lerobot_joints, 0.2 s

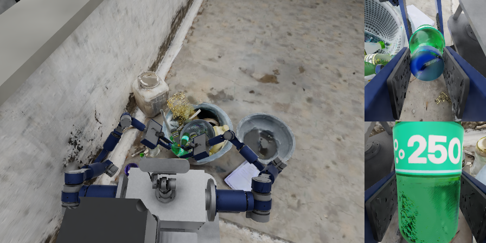R joints -55 58 41 -92 97 67 -47, 335 -60 360, -15 81 -56, 95 -3 -30, 49. L joints -118 -93 124 -103 -62 96 33, 359 22 423, -22 -76 -61, -97 13 19, 29. Camera -182 -49 1554, 53 0 -85, 3 -100 2
{"right_j1.pos": -55.3, "right_j2.pos": 57.8, "right_j3.pos": 40.8, "right_j4.pos": -91.8, "right_j5.pos": 96.5, "right_j6.pos": 67.3, "right_j7.pos": -47.0, "right_grip.pos": 57, "left_j1.pos": -117.6, "left_j2.pos": -92.5, "left_j3.pos": 123.8, "left_j4.pos": -102.6, "left_j5.pos": -62.4, "left_j6.pos": 95.6, "left_j7.pos": 33.2, "left_grip.pos": 33}

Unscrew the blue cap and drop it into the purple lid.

{"right_j1.pos": -55.3, "right_j2.pos": 57.8, "right_j3.pos": 40.8, "right_j4.pos": -91.8, "right_j5.pos": 96.8, "right_j6.pos": 67.4, "right_j7.pos": -47.2, "right_grip.pos": 8, "left_j1.pos": -117.2, "left_j2.pos": -94.5, "left_j3.pos": 122.0, "left_j4.pos": -102.5, "left_j5.pos": -61.0, "left_j6.pos": 97.9, "left_j7.pos": 8.1, "left_grip.pos": 27}
